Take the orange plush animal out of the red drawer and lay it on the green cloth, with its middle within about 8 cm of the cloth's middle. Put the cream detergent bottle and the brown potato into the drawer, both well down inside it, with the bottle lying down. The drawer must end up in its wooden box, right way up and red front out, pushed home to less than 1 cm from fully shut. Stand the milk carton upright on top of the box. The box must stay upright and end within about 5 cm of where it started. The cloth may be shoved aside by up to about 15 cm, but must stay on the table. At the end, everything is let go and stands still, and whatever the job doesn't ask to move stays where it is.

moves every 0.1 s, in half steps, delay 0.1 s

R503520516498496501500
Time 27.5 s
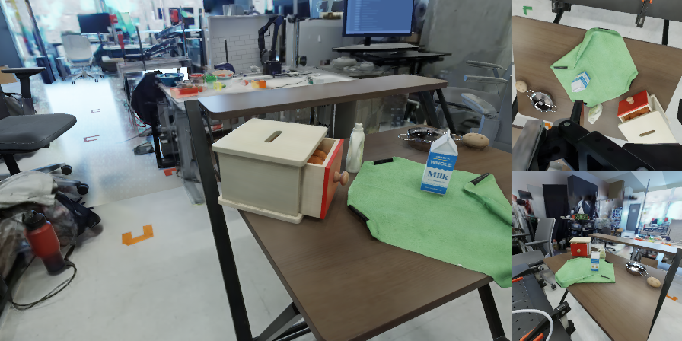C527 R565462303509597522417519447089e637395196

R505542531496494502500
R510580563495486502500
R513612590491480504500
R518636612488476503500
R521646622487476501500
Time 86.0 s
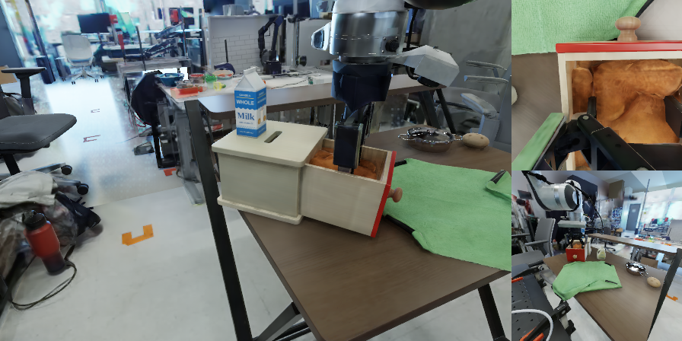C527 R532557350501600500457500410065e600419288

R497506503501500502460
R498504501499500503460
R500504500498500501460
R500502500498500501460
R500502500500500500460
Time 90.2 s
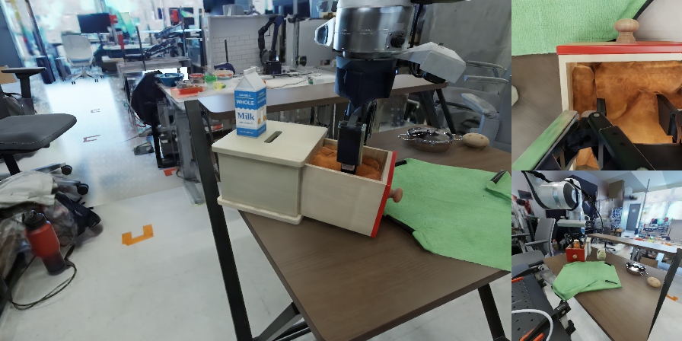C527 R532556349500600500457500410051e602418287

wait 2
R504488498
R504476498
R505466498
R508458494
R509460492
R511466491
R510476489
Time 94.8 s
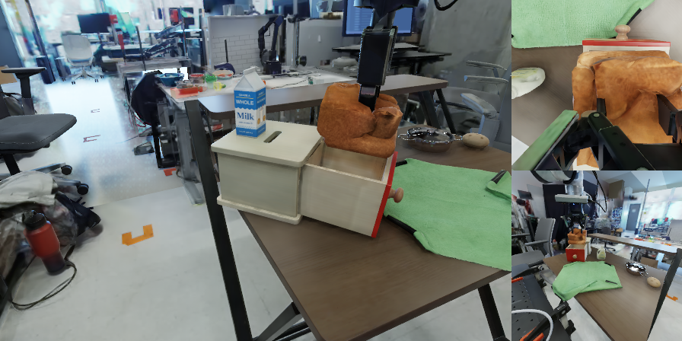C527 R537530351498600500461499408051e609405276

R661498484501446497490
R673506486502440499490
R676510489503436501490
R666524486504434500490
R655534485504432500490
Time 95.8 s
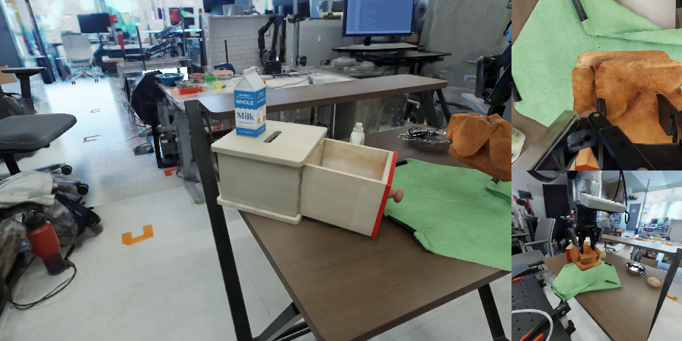C527 R588543350500600499528499404051e625399272

R500598500503488501490
R495580504503492501490
R494564507
R492540512
R493522514
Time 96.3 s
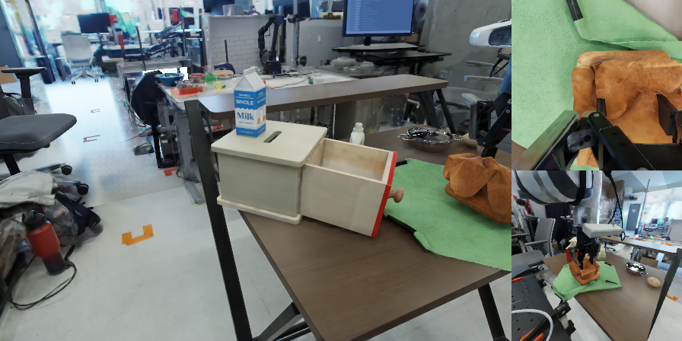C527 R589557348499600498534498406051e626406281

R495512513
R496510511
R498510510
R496510506
R498508505502500499519
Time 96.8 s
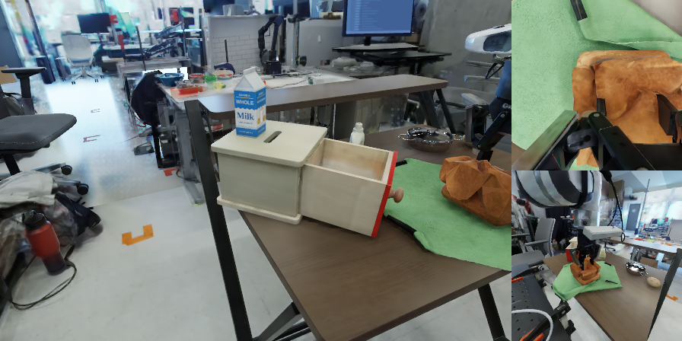C527 R588558349500600499535499406051e626407282

R499508503502500499519
R499508503500500500519
R501506502500500500513
hold
R500494500
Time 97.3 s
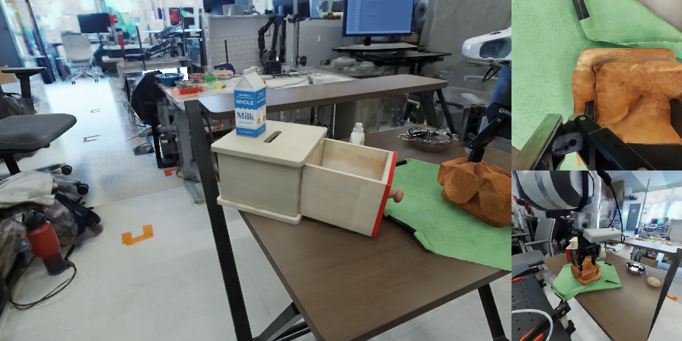C527 R588560350500600500535500406070e625408284

R500492500
R501492497
R501492497
R500494496
R500494496
R501494497
R503494497
R503494497
R502494495
R502496495
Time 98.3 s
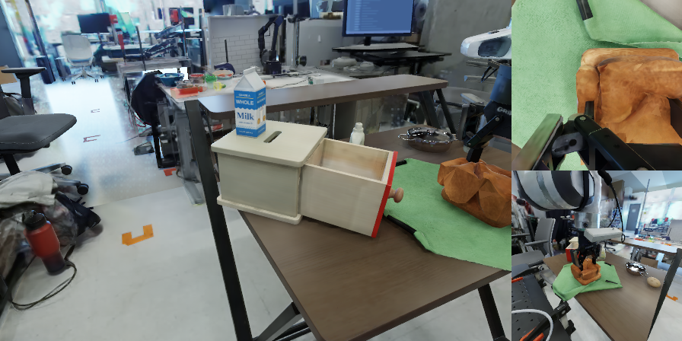C527 R588560350500600500535500406070e625408284

R503498492
R501500493
R502500495
hold
hold
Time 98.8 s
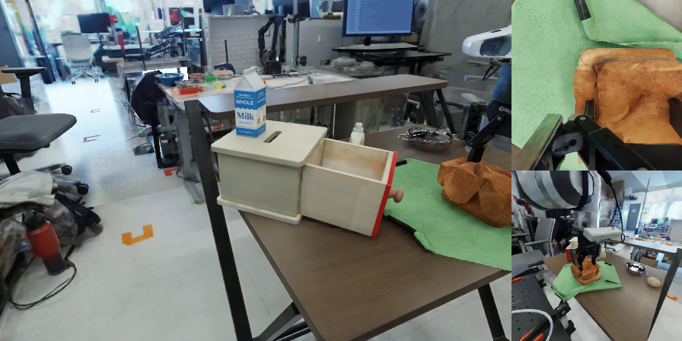C527 R588560350500600500535500406070e625408283

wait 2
R500474500
R500448500
R488426507
R476414515500498500500
R459430527505480491500
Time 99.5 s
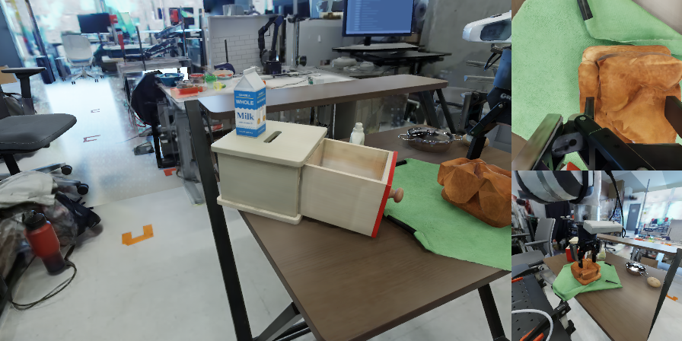C527 R587553351501600500534500406070e625405280

R443450540507464482500
R416470563513450475500
R394482581517442469500
R381492598521440469500
R374504607523438468500
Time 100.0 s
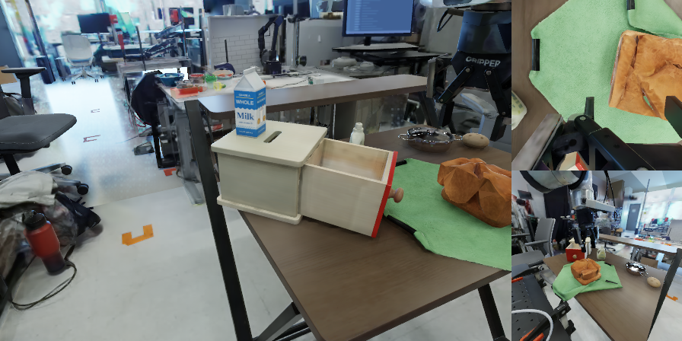C527 R575541357514598511557501418070e618403276

R374518612527438471500
R375528614527438473500
R389542605527442477480
R402550595528446479480
R428558575521458484483
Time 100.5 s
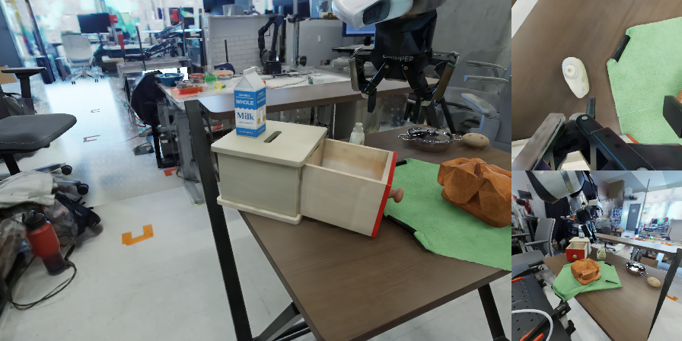C527 R553539373522590537585501448063e606410282

R444560557518466490493
R461552541510478498500
R473542529505488502500
R482532523502494504500
R484524518500496504500
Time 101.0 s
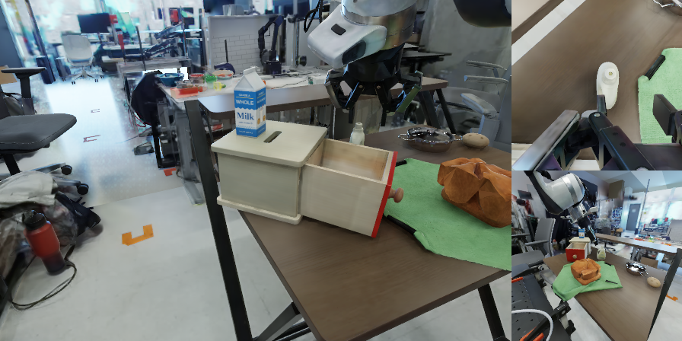C527 R547544380522585549592498462050e600417286

R482524514500496504500
R483526512500496504500
R487526510
R491520508
R493512505
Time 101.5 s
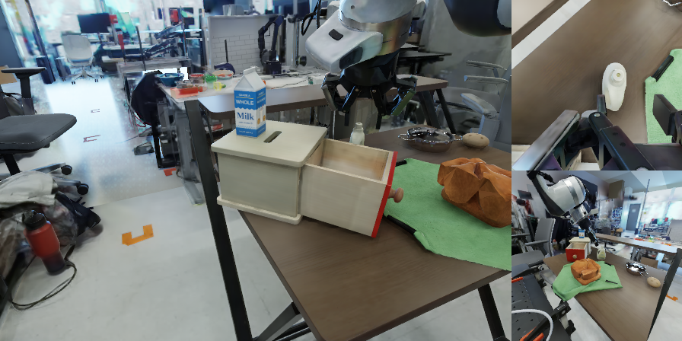C527 R545546381520585549593500463050e599418287

R497502503
R498496501
R500492500
R502494499
R503496497
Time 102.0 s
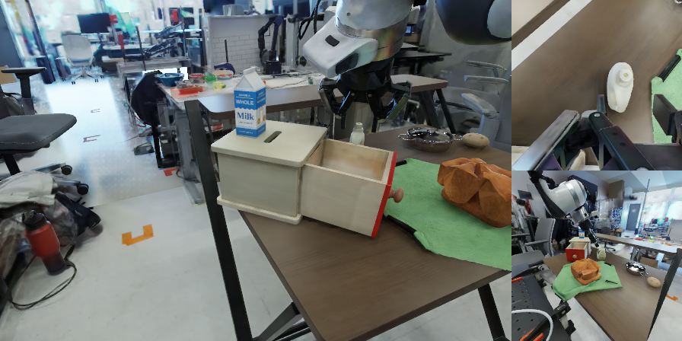C527 R544548382519585549593500463050e599420288

R505496496
R505496496
R505496496
R505496496
R505496496
R505496496
R505496496
R505496496
R505496496
R505498496
R503498497
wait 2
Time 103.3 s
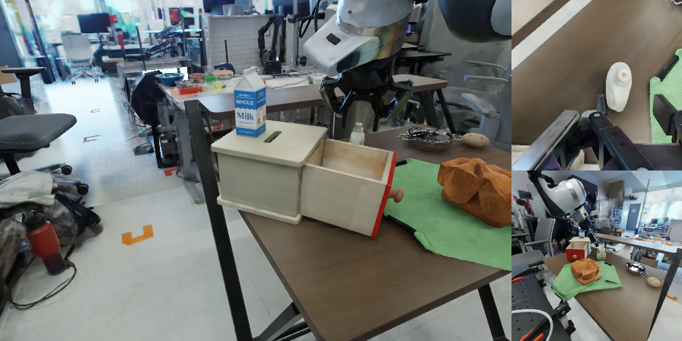C527 R544547382519585549593500463050e599419287

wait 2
R501514508
R503526516
R503540521
R500554524
R494566527
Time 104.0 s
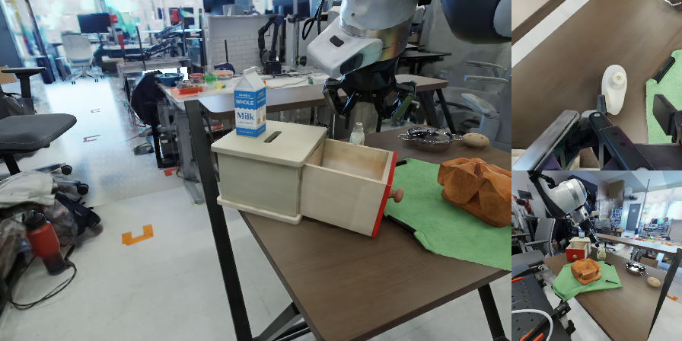C527 R547548382520585549593499463050e599420288

R488572532
R487574534
R485574535
R481568532
R480560529
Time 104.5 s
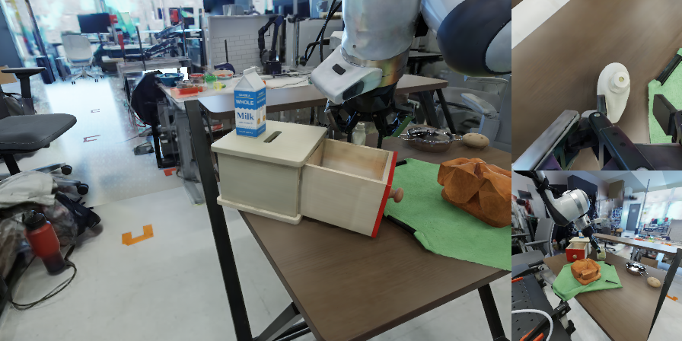C527 R549558384521585548593498463050e598426292

R478554525
R477548521
R478538519
R479530518
R479522518
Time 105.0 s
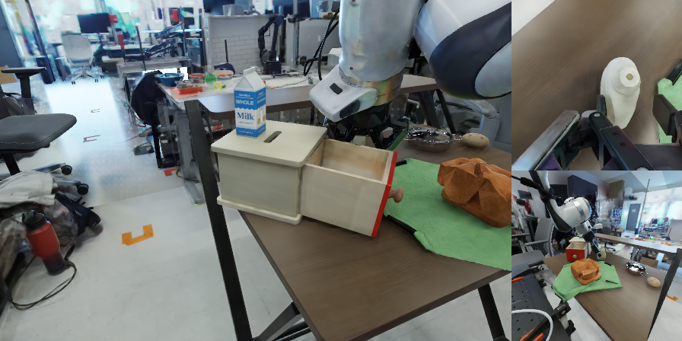C527 R549564385521585548593498463050e596431294

R481518517
R484516514
R489514509
R493508505500500500460
R497502503500500500460
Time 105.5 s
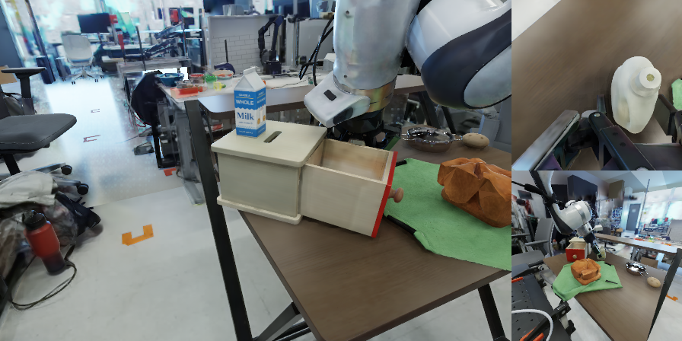C527 R546566387519585549593500463049e595434295

R500498500500500500460
R502496499500500500462
R503496497500500500472
R503496497500500500474
R503496497500500500474
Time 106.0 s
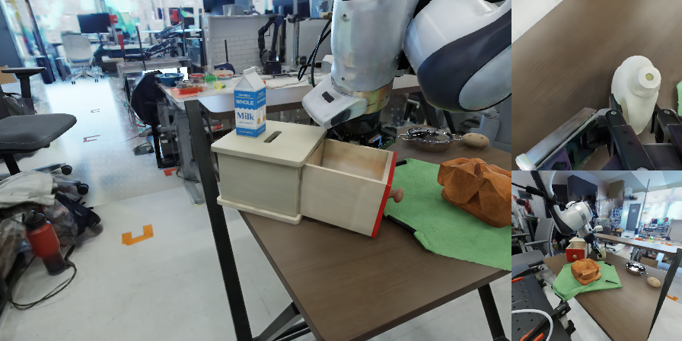C527 R546567388519585549593500463026e595435295

R503496497500500500474
R503496497
R503496497
R503496497
R503496497
R503496497
R503496497
R503496497
R503496497
R503496497
R503498497
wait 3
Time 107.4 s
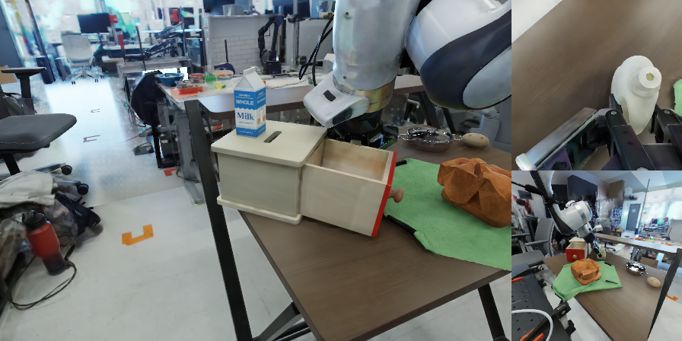C527 R546566387519585549593500463026e595433295

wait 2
R500478504
R501458506
R501436506
R503424501
R502428490484506503490
R501436478471514504490
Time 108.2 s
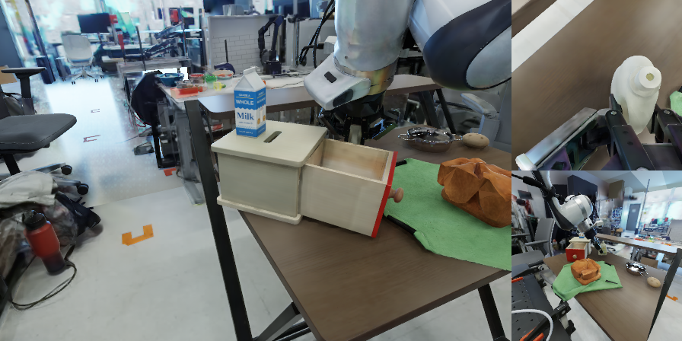C527 R546558390518584551593503463027e597429293

R497430462455526511490
R490418448442534517490
R477414433435538526490
R468412427431540532490
R459426415433542540490
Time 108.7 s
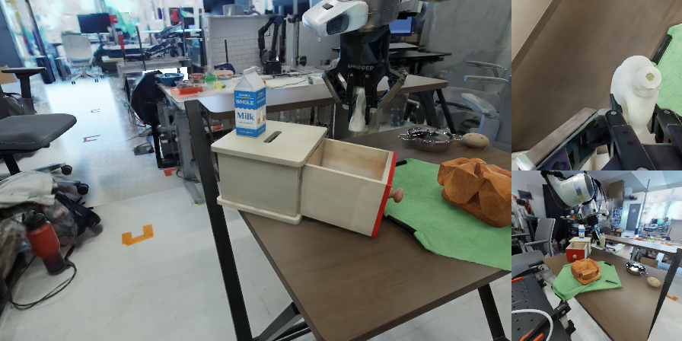C527 R545543383516596523583500444027e605422292

R453438407434542544490
R446452397437542550490
R441458390438542553490
R440464382443542555490
R441466375447542558490
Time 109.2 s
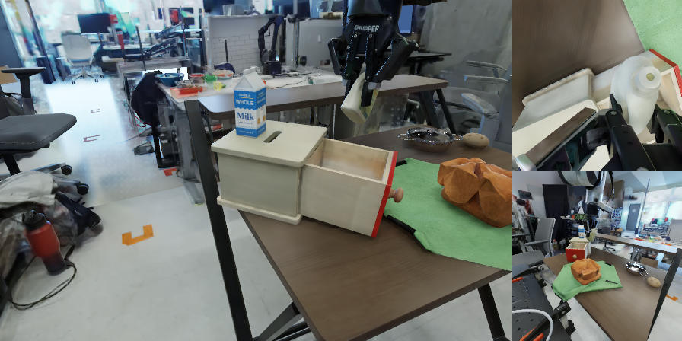C527 R537533367488598486561496421026e615419292

R444482382457538556490
R449494393466536552490
R464514422477524538490
R474526446487512525490
R478516470495504518490
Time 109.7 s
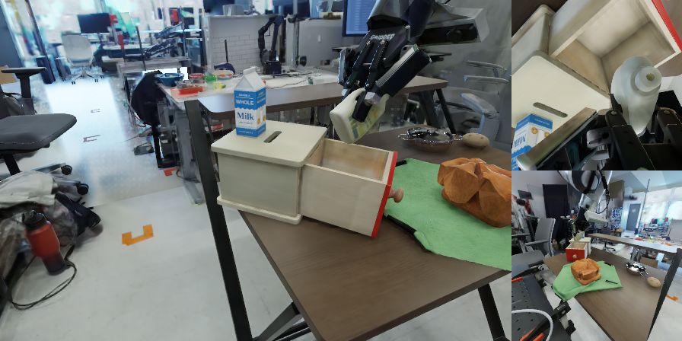C527 R530534349457585471541490409026e626417292

R475500487498500516490
R472488495497498514490
R474484500497498514490
R475484502497496514490
R475484502497496514490
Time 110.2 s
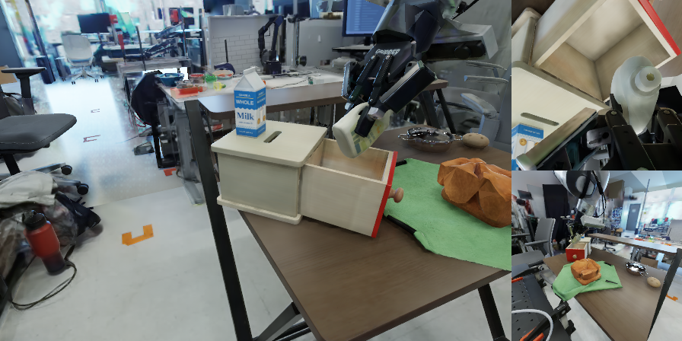C527 R529536346455584471539490409026e627417292

R479488503499498512490
R484492503500498509490
R489498505
R493500505
R495500504
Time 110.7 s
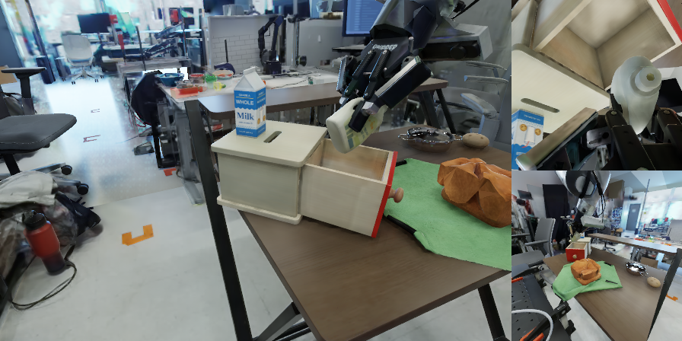C527 R527535346451582470541492409026e628418292

hold
hold
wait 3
R504514498
R504528500
R503546501
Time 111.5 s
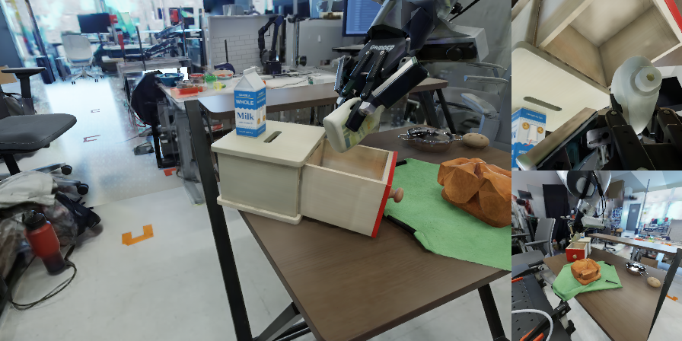C527 R526535346450581470541492409026e628419293

R503560503
R504570505
R502574505
R502570505
R501564508502496495490
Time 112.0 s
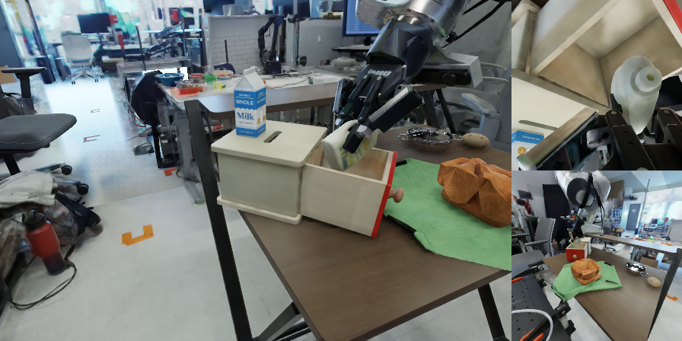C527 R526543346449580470540491409026e628423296

R501558508502496495490
R501552508502496495490
R502550505505498496490
R504550505505498496490
R504540505505496496490
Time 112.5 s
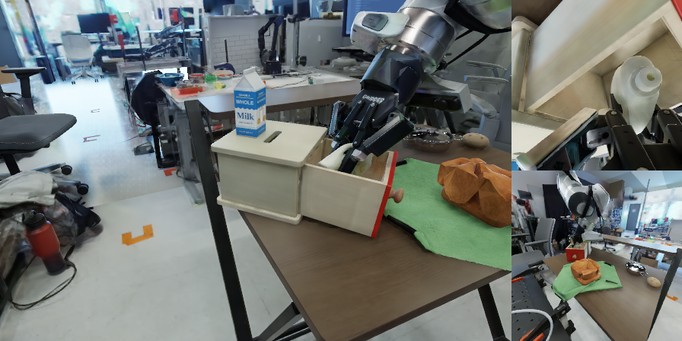C527 R526552346449580469540491409026e627429300

R506528504504496494490
R505518507504496494490
R505512507504498494490
R507512506504498494490
R509512505504498494490
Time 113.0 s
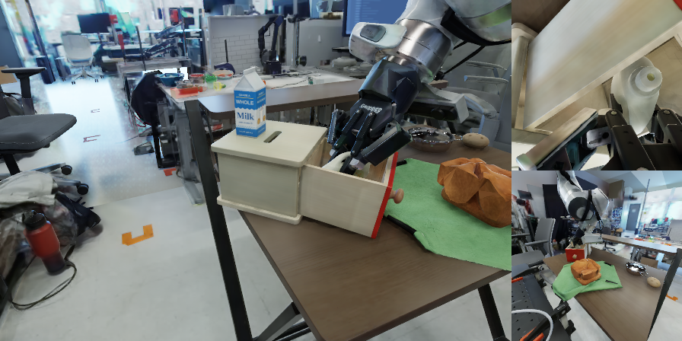C527 R525555346449580469541491409026e626431301

R508510503502498495514
R505506502501498497512
R503502501501500497512
R501500502499500498506
hold
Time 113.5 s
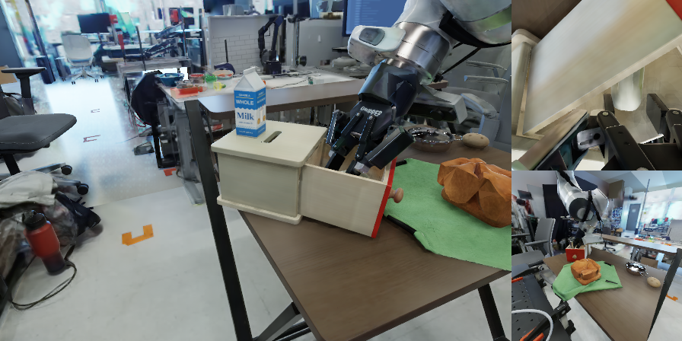C527 R526556346451581470542492410038e626431301

hold
hold
hold
hold
hold
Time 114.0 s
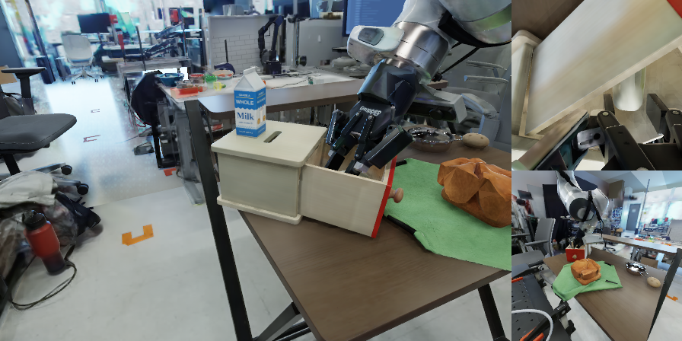C527 R526556347451582470541491409038e625431301

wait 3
R503476497
R503454497
R505426498
R508402494
R531398506503502497500
R552402514507504490500
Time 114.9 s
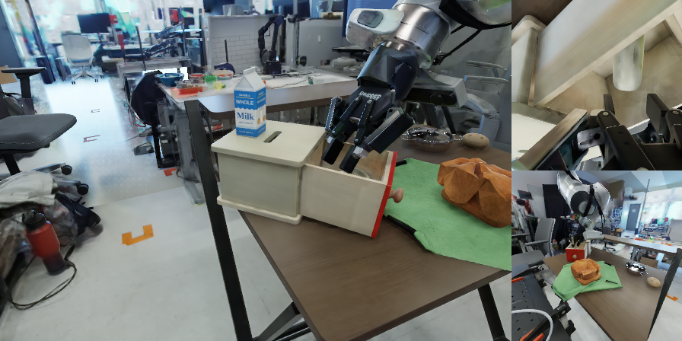C527 R526549348451582469542491410038e626427299

R596434539511504484500
R630460557513504479500
R654492572513504475500
R665512583513506475500
R661522589513504475500
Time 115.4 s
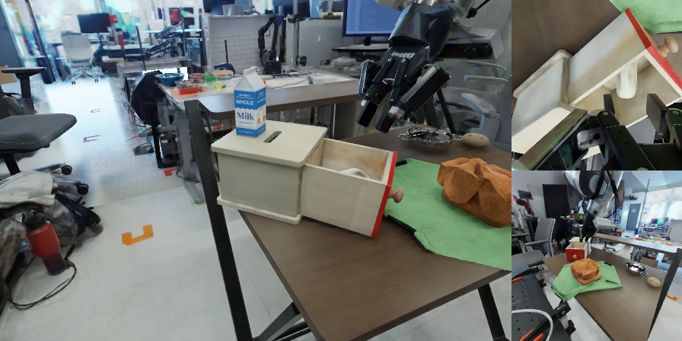C527 R544540360459588477539494408038e629419294

R656526591512504477500
R650526594512502477536
R645526596513502479536
R642530600513502479534
R636536602511502480524
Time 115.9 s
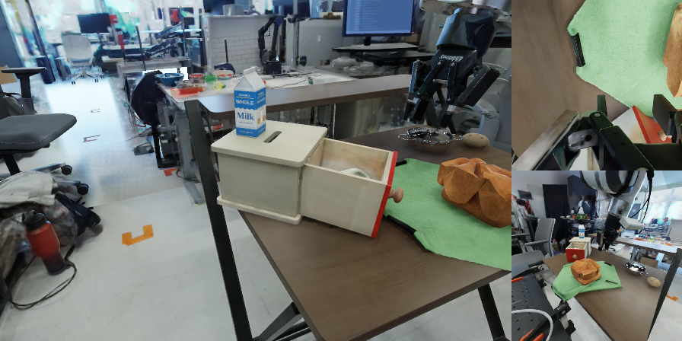C527 R572545376473595485534495406050e632420294

R634542603511502480515
R633544605509500481506
R632546608510500483500
R633546610510500483500
R623544606510500483500
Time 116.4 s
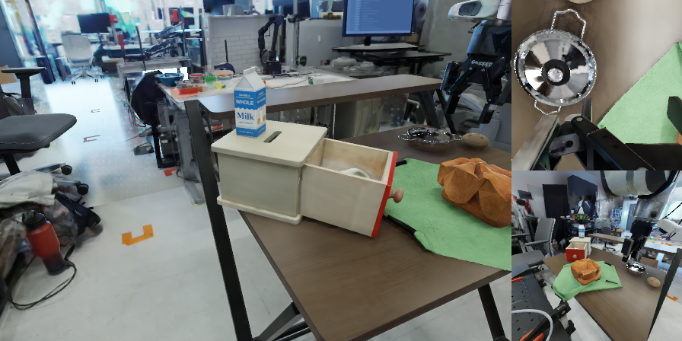C527 R604551397490599494529497404074e635428299

R612542597509500485500
R583536580508498488500
R558530564505498491500
R529522542503496497500
R509514526
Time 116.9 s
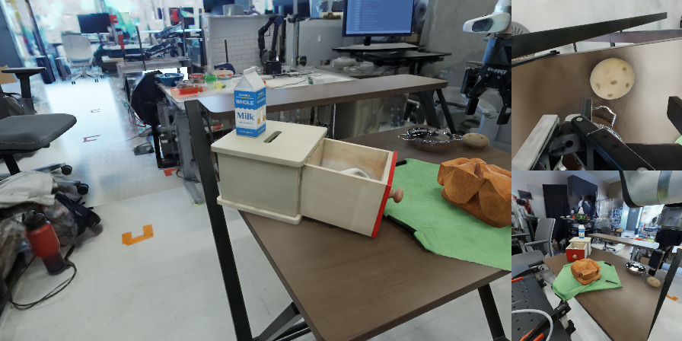C527 R624556411500600499527499404074e636438304

R500510515
R498508510
R498508505
R499508503
R498506501
